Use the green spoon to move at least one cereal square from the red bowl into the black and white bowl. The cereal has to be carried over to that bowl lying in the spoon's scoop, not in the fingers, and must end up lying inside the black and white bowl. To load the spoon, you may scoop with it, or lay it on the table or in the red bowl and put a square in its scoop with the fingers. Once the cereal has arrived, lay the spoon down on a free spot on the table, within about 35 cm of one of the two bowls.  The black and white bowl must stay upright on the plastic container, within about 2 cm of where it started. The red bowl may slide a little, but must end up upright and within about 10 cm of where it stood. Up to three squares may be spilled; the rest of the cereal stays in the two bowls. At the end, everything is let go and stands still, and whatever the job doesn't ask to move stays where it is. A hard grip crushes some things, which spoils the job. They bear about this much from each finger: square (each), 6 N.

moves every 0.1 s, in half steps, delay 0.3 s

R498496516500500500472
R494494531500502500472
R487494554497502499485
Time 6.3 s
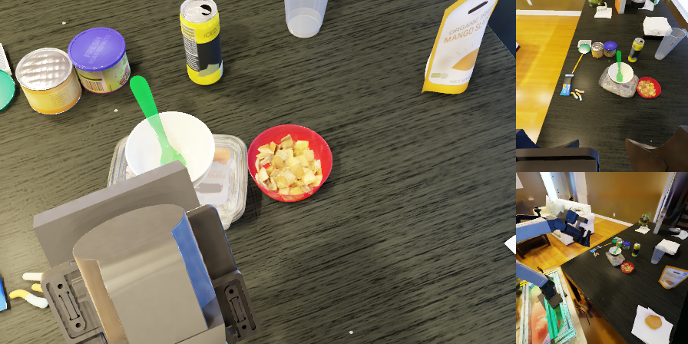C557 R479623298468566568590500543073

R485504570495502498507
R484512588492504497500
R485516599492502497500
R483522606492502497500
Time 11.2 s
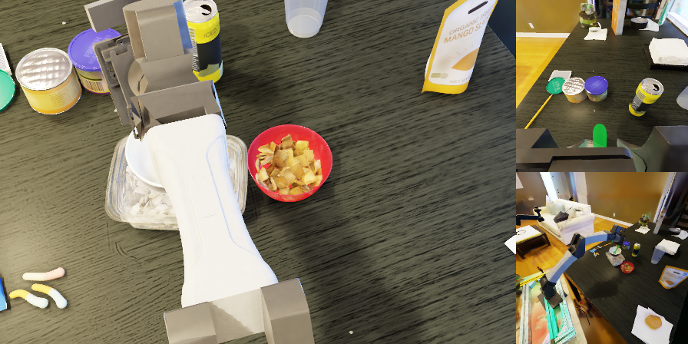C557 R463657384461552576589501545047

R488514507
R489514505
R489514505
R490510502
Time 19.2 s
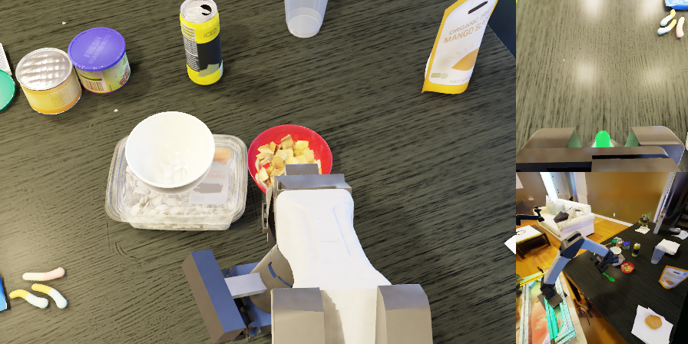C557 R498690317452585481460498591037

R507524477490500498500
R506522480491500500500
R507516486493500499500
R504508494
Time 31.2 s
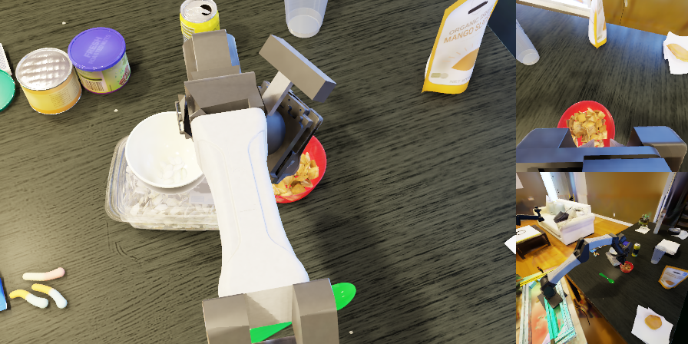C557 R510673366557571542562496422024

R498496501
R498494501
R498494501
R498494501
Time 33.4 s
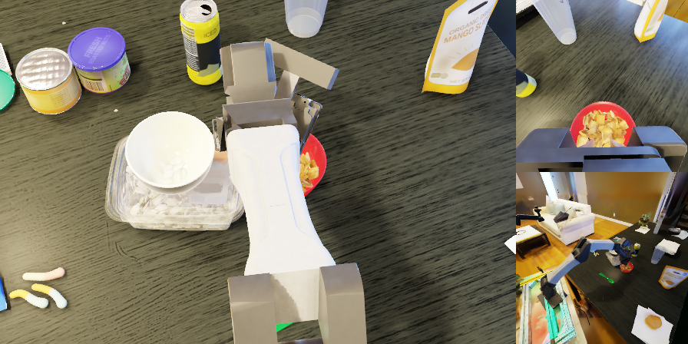C557 R508681374529576559588504452024

R507456506507498501500
R506458508507500501500
R505472507
R503490503
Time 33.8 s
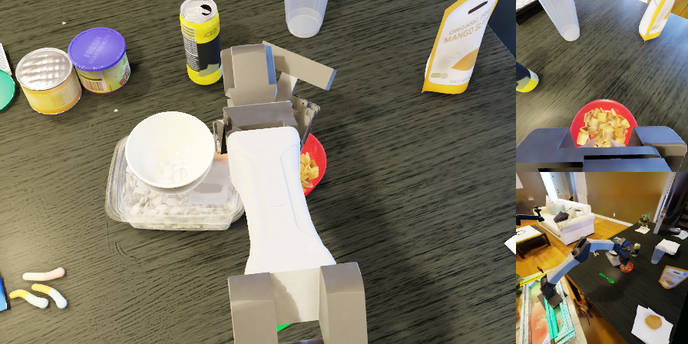C557 R507680374527576560589505454024

hold
R500504500
R500504500
hold
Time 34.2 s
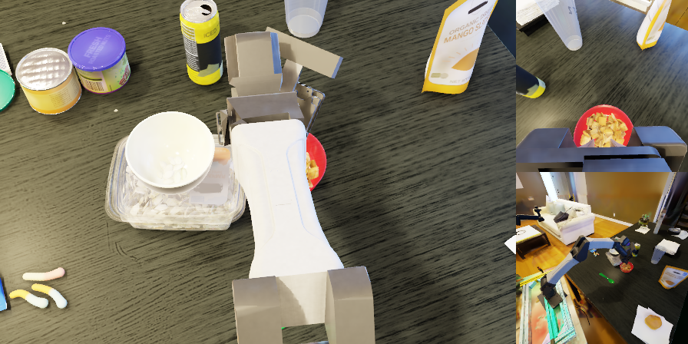C557 R508676374527574561589506454024

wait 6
R502508510
R505514515503500497500
R508524523
R511548519498502495500
R514562518497502493500
R516568512494502492500
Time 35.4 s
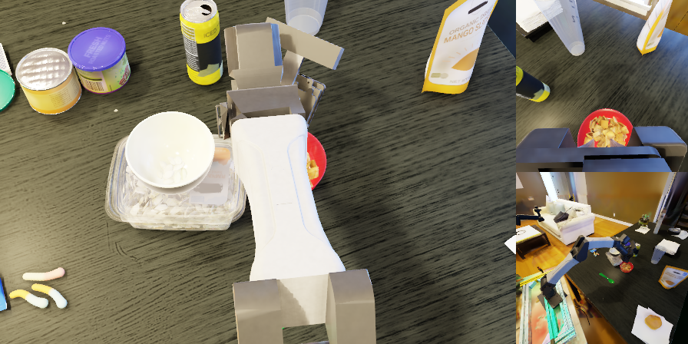C557 R508672377527571565589508454024

R519566513496504491500
R518556516498504490500
R516548511497504493500
R515544509497504493500
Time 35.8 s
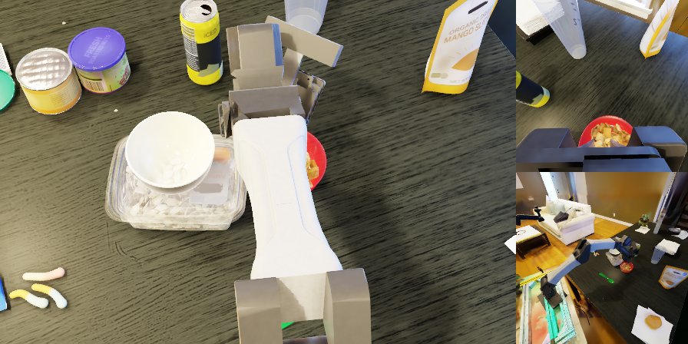C557 R509676381528570565589508455024

R516546506497504493500
R517550503496504491500
R515552500494502492500
R513552501495502493500
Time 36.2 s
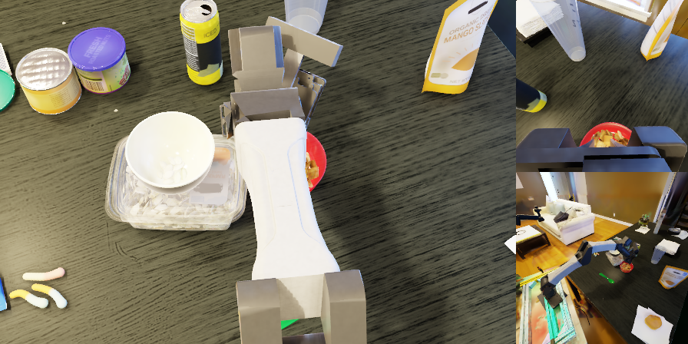C557 R510677384529568567588507454024

R514550502495502493500
R512544503497504493500
R511542500495504493500
R511540495494504496500
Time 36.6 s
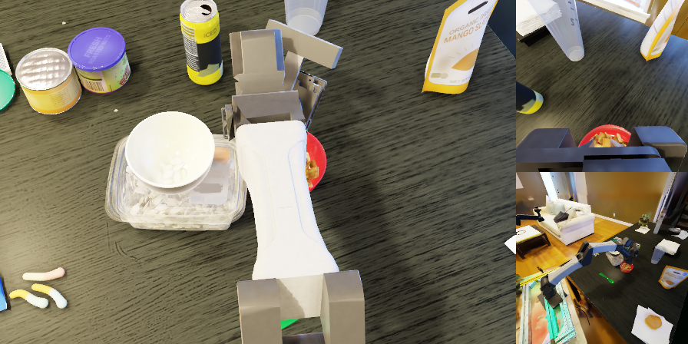C557 R511679385530568567589506454024

R508540492494502496500
R508542492494502496500
R507544490494502496500
R508544488491502495500
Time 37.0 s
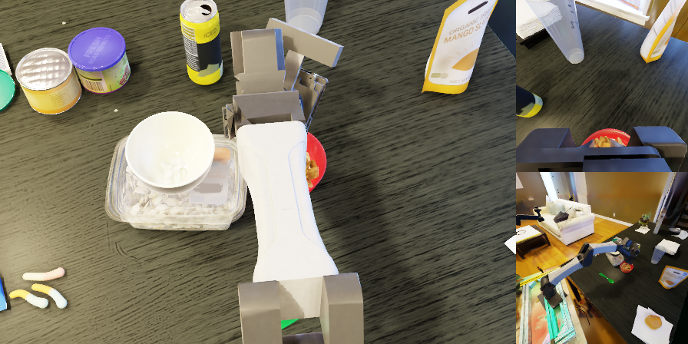C557 R511679386531567567588506454024

R506544484489502496500
R503532488492500497500
R501516493
hold
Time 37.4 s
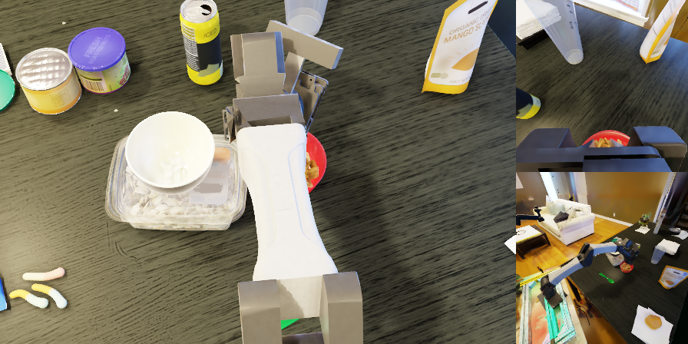C557 R512682385532567567588504453024

R499494503
R499494503
R499494503
R499494503
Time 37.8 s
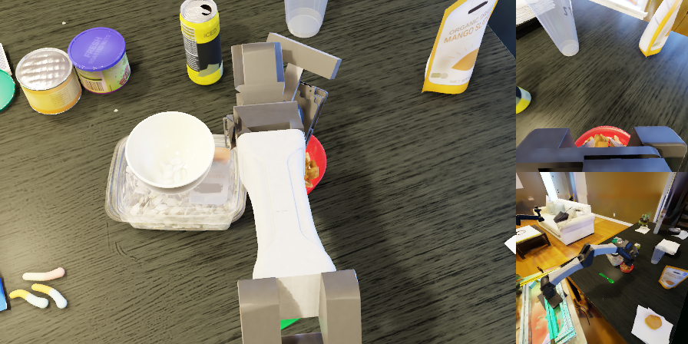C557 R512685384533569565588502453024

R499496503
R499496503
R499496503
R499496503
R499496503
R500502500498500501500
R500506500
R500510500
R500514500496500502500
R499518498
R499520498
R500518500497500503500
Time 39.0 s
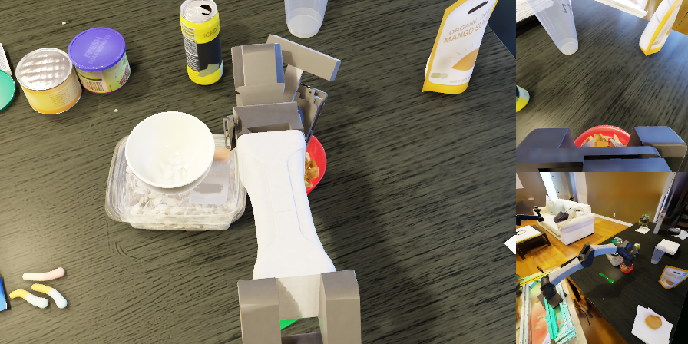C557 R512686384533569564588501453024

R501518497495500502500
R501516497
R499508503
R497504503
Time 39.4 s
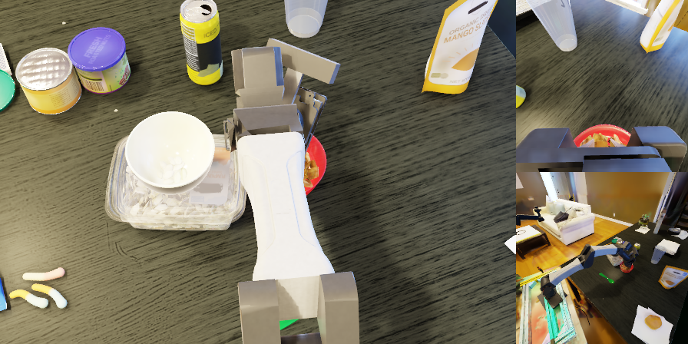C557 R512689383533571562588500453024

R499504503
R498504501
R498504501
R498504501
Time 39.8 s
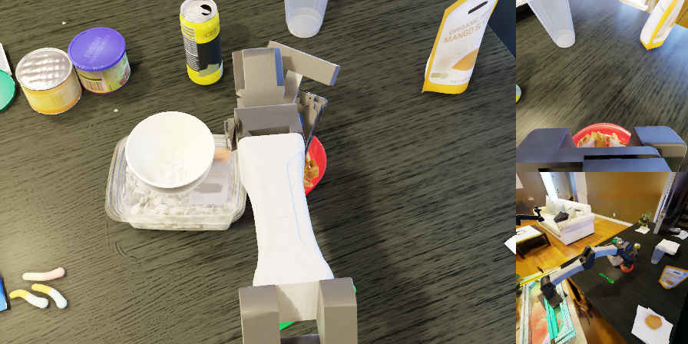C557 R513689383533571561588500453024

R498504501
R498504501
R497504499
R497504499
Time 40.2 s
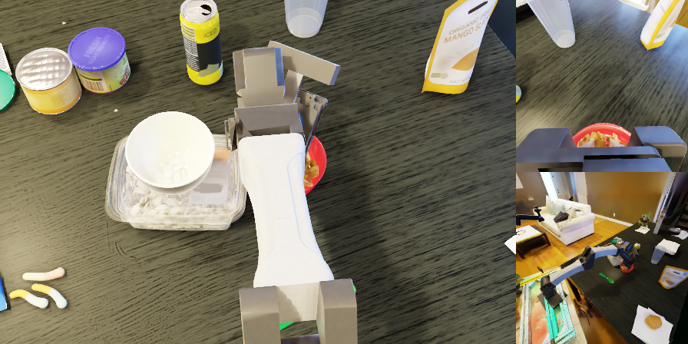C557 R513689383533572562588500453024

R497504499
R497504499
R497504499501500502487
R499504498501500502487
R499506494
R500504489
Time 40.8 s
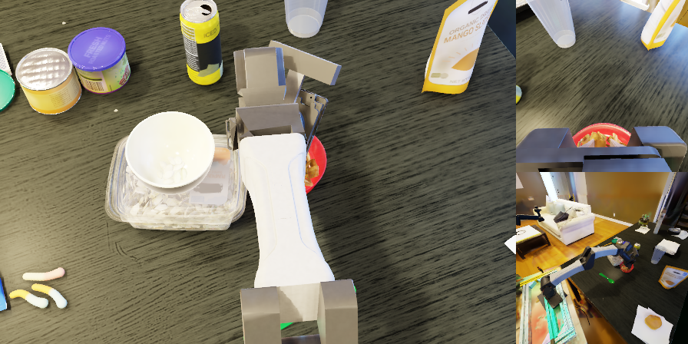C557 R512689384532571563588501453014

R500504489
R500504491
R501498493
R501490497
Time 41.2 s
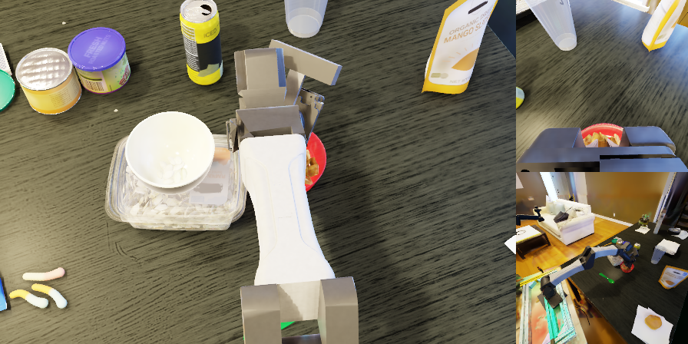C557 R512689384532570563588502453013

R499476503502500499500
R499462518511500500500
R500444529518500501500
R499426531522500499500
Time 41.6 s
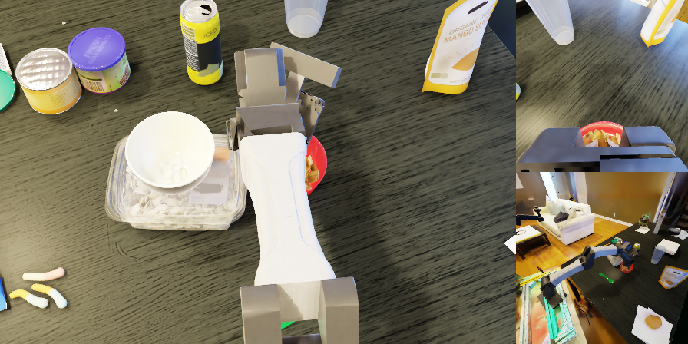C557 R512690381532574559588500453013

R499402531524500500500
R499380533527500501500
R498370536529500500500
R498364540531500501500
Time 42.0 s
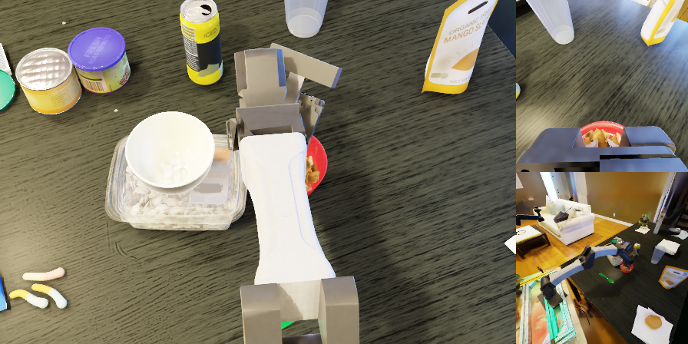C557 R512690381532573560588500453013

R498378536529502500500
R499398531524502500500
R500412529522502499500
R501416528522500499500
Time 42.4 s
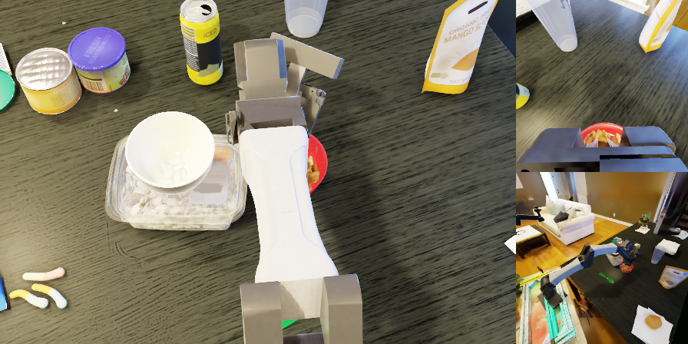C557 R512683383531571563588503453013

R500414530522500499500
R500416530522502499500
R501420526520502500500
R501436522517502499500
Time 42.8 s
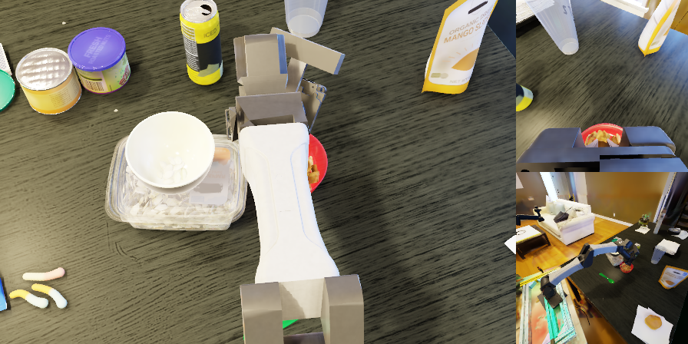C557 R512682383531571563588503453013

R502464510510502498500
R502484504
R501504497
R500516496
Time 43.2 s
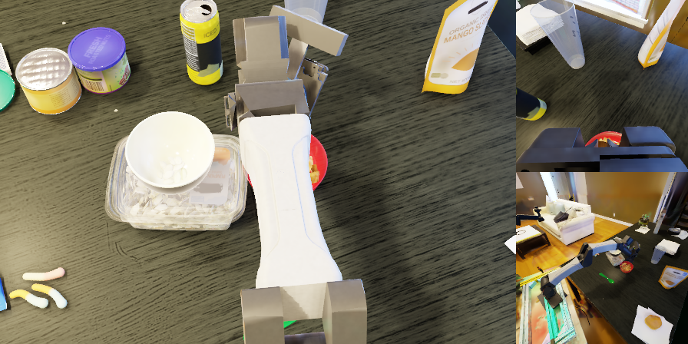C557 R512672387531565570588508453013

R500516496
R498516496
R498516496
R499514498
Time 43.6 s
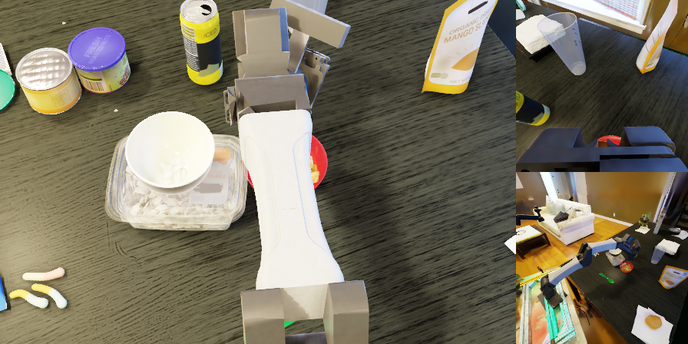C557 R512670387532563570588508453013

R499512498
R500512500
R500512500
R500512500
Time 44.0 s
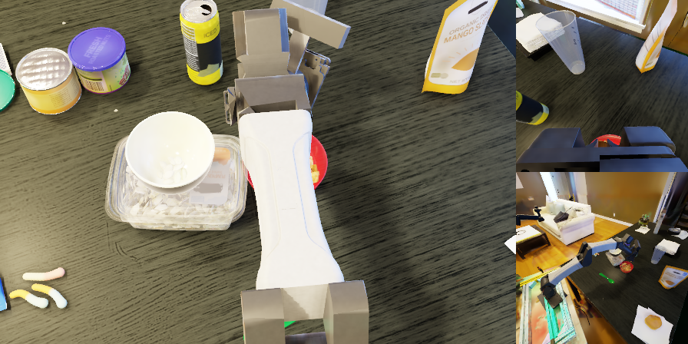C557 R513671387532564569588507452013

R498510495
R495506489496500502500
R496504471492504501500
R497482464494506501500
R499464454496510502500
R498444451501512502500
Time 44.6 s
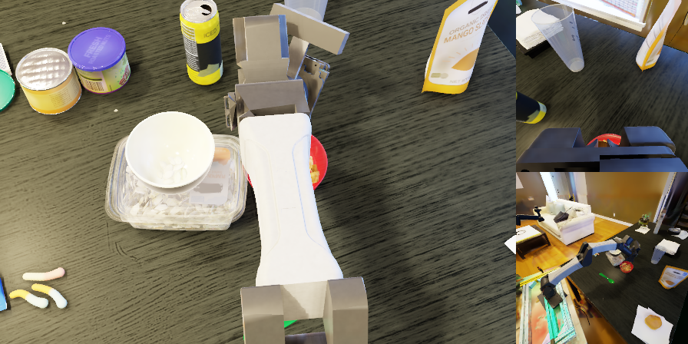C557 R513675385533566567588505452013

R497434444503514501500
R497438438503514501500
R496452427501516502500
R498468416498518501500
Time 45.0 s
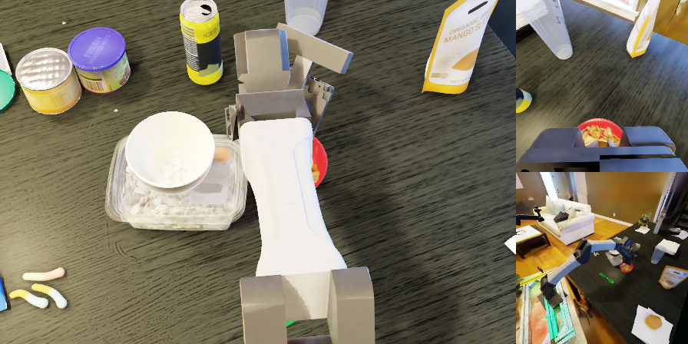C557 R514675376537571561585501447013

R502484401498520501500
R502492390499524503500
R505506373499528503500
R506516366502534504500
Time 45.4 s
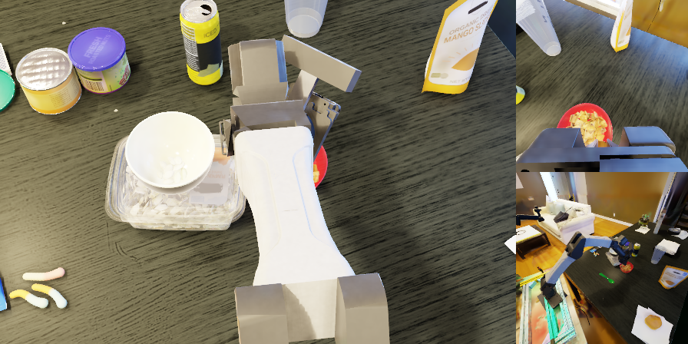C557 R515672363542572555580498440013

R506526366502536505500
R509532371504538505500
R507526392506534504500
R506520410508530503500
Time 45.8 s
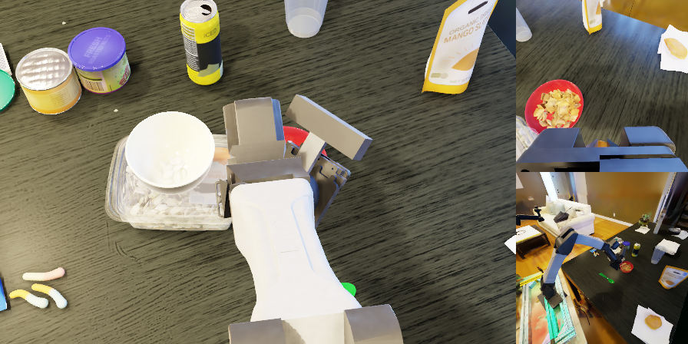C557 R517677340549575544571495430013

R503506437510524502500
R500498456510518502500
R498490477510510502500
R495488489510506502500
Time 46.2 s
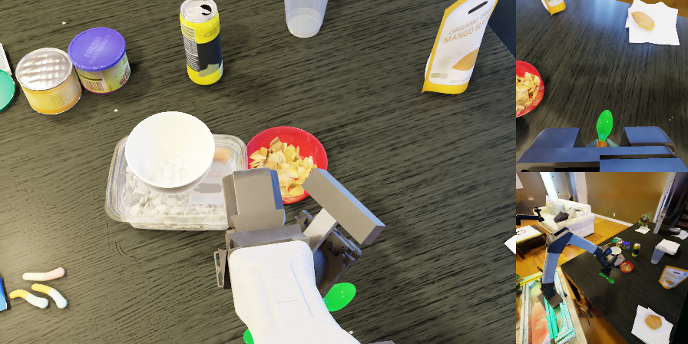C557 R519684323555576535559494420013

R495486493507502501500
R495488493
R495488493
R493488494
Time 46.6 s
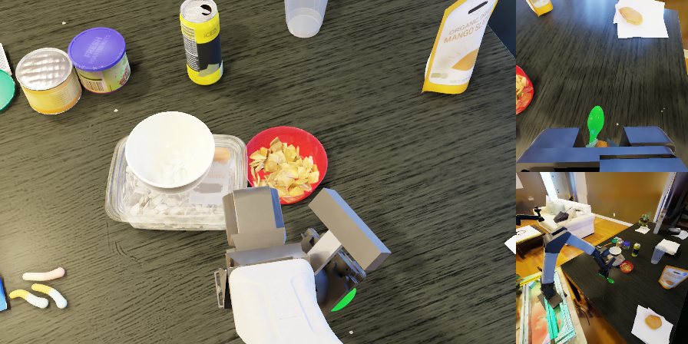C557 R519684321557575534556496417013

R494490496
R497494497
hold
hold
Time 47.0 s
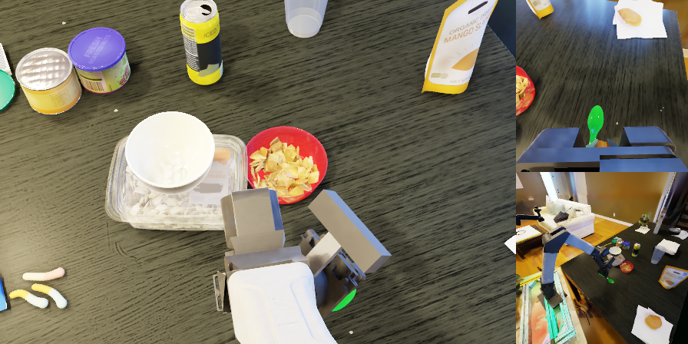C557 R519682320556575536556498417013

hold
hold
hold
R513506514503502501500
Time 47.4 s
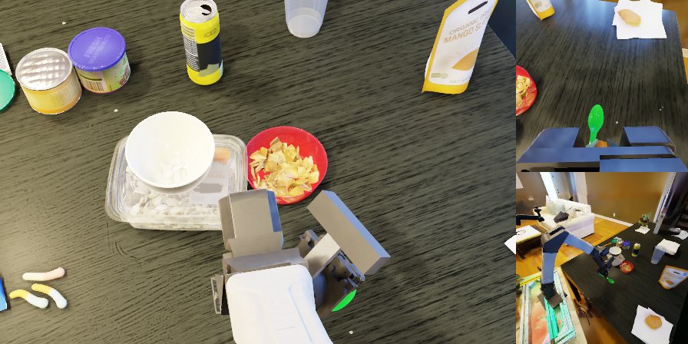C557 R519682320556575536556498417013

R523510527
R535518539503500501500
R544524544500500500500
R540530541498498501500
R530534533494496501500
R522534530494494501500
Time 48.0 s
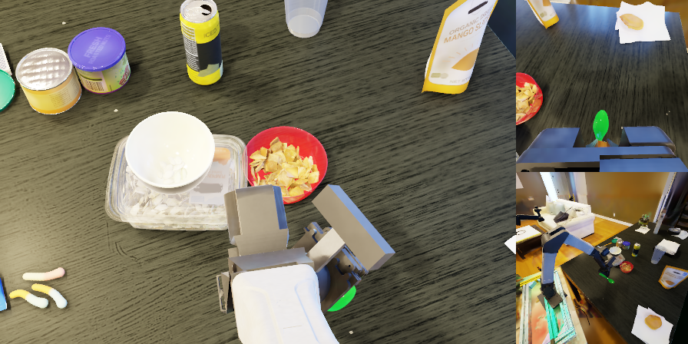C557 R522682325557572540554503416013

R516530526495494502500
R513532518493496503500
R510534513492496501500
R507536512492498501500
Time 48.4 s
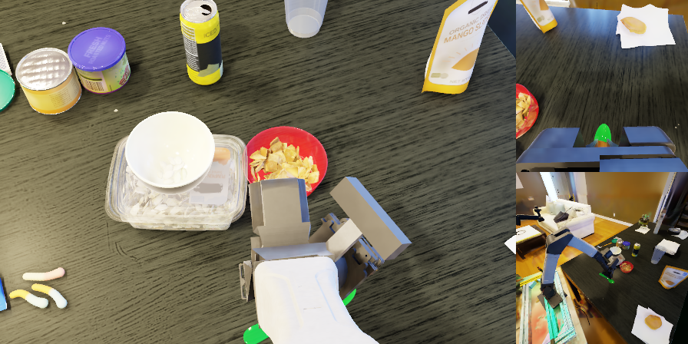C557 R526685328557572540555503416013

R507532510492498501500
R508530508493498503500
R508530508493498503500
R507532506490498502500
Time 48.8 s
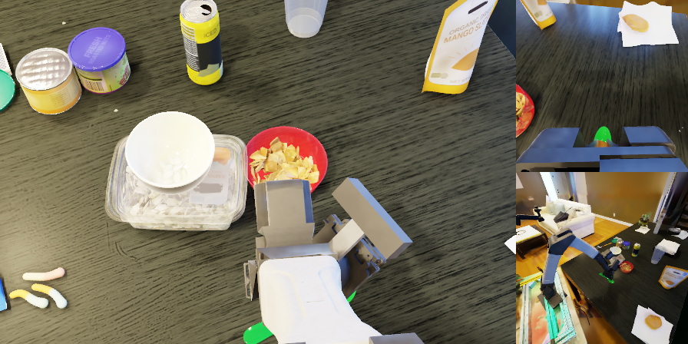C557 R526687328557572539555501417013

R507532506492498501500
R506526508493498503500
R506520508495498502500
R507520510495498502500
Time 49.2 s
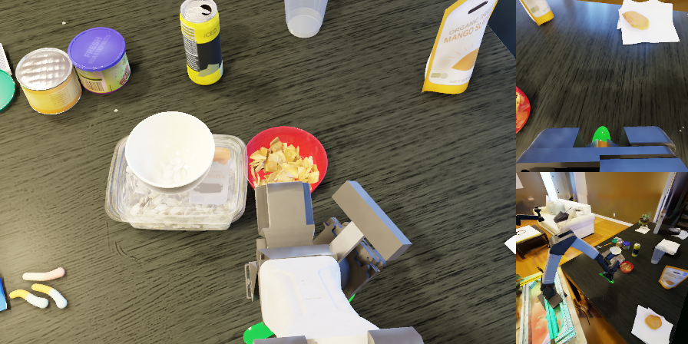C557 R526689328557573538555500417013

R507520510495498502500
R507520510495498502500
R505516507
R502510504
R499504503
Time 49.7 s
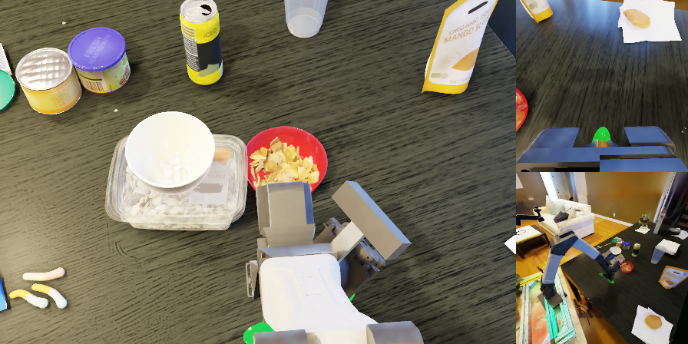C557 R527690329557574537556499417013

hold
hold
hold
hold
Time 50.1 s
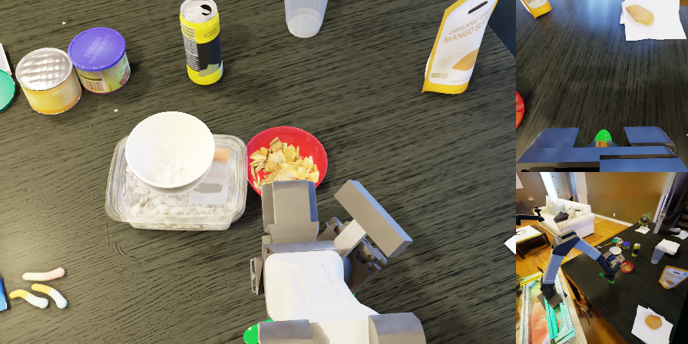C557 R527691329556574537556499417013

R501500497500502500513
R502500499500500500513
R500500500500500500507
hold
hold
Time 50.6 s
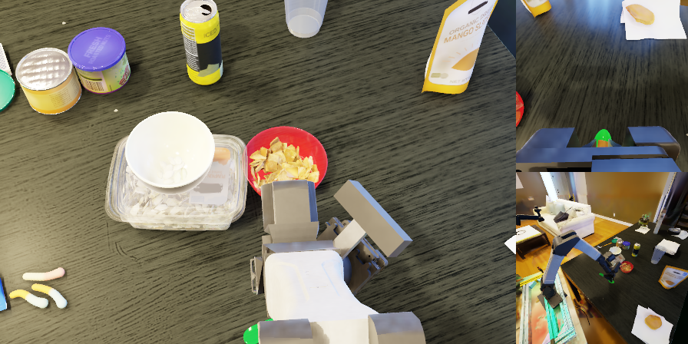C557 R527692329556575536556498417028

hold
hold
hold
R501484506504500500500
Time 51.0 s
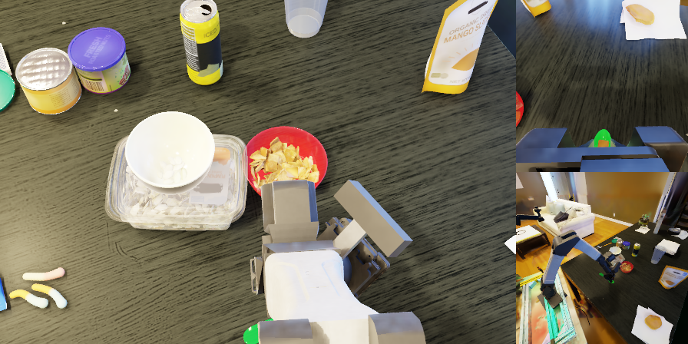C557 R527692329556575536556498417026

R500468511509502500500
R482446513515506500500
R464424514519512498500
R438440494518524487514
R411460482518532477514
R405480468522532466507
R415496466529532457500
R435498467535526452500
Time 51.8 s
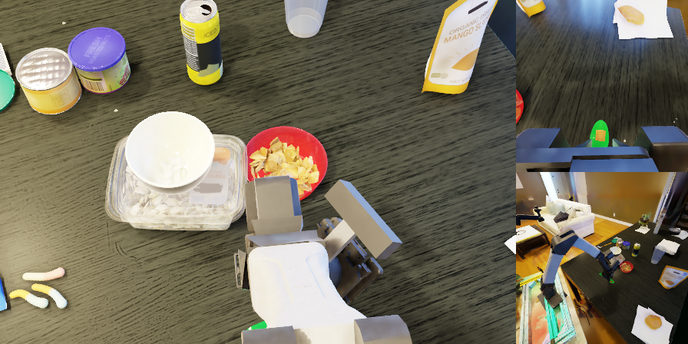C557 R520687324562573529550492414042

R444488481544516452500
R451472502550506460500
R454466514552498468500
R464468518547496477500
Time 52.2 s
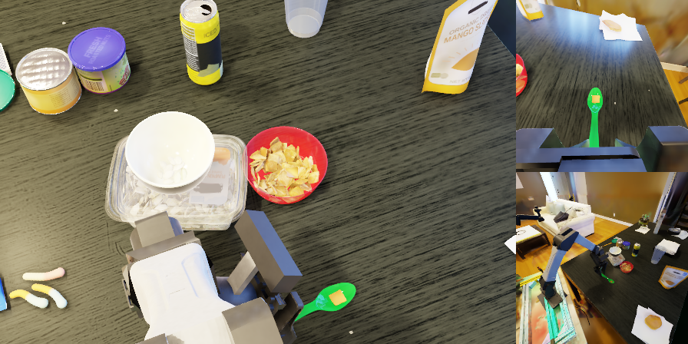C557 R506689315580554525540483410040

R472474517538494483500
R482482514528494490500
R488488512519496494500
R492490508511496495500
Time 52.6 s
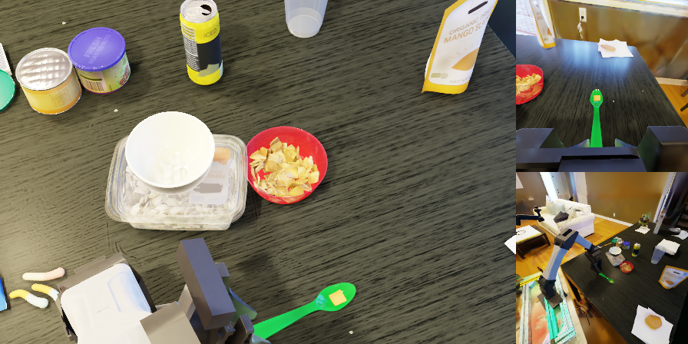C557 R500686315586537534540492409040

R493494505507496497500
R493494503505496498500
R492496501505496498500
R492496501505498498500
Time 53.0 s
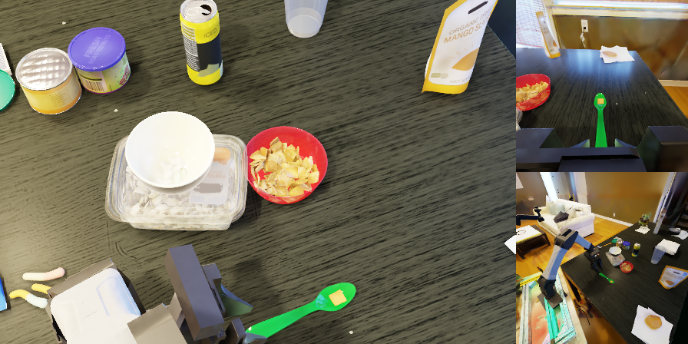C557 R499685316587534537540497408040

R496498500
hold
hold
hold
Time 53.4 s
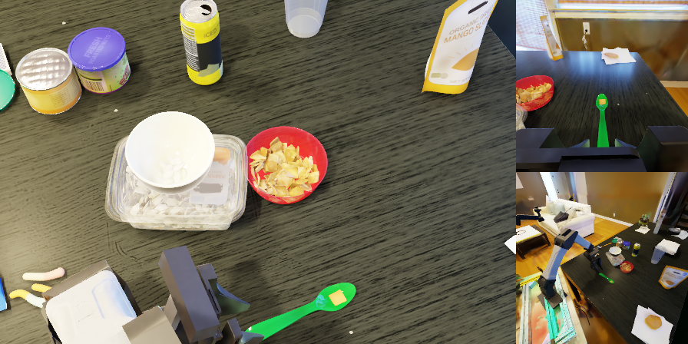C557 R498684316586532539541499409040

hold
R511506504
R518512512501500502500
R531518517501500502500
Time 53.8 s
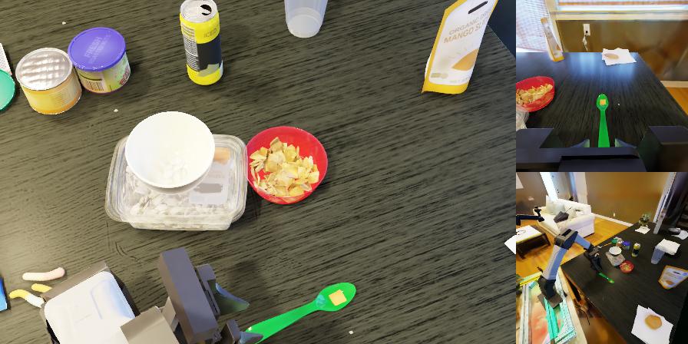C557 R498684316587532539541499409040

R547520512497500499500
R556516504492502497500
R550508500491500495500
R538502496490498493500
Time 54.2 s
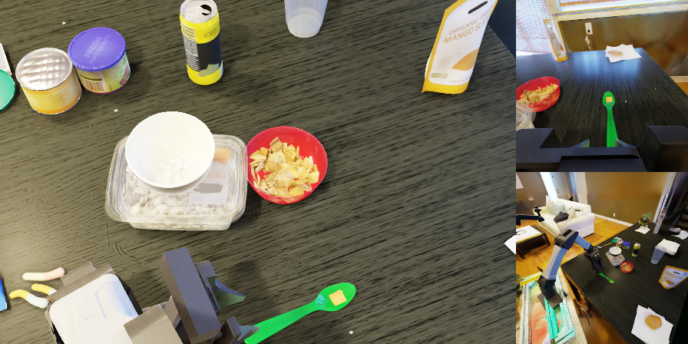C557 R499688320585533542542507409040

R530500493490498493500
R525498491491500495500
R524502489491500495500
R521506488491500495500
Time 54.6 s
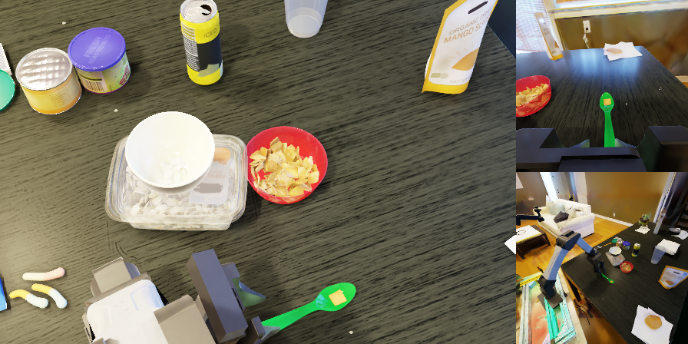C557 R504692321585532541542505409040

R520510485491500495500
R521514484491502495500
R521516482489502496500
R520514485491502495500
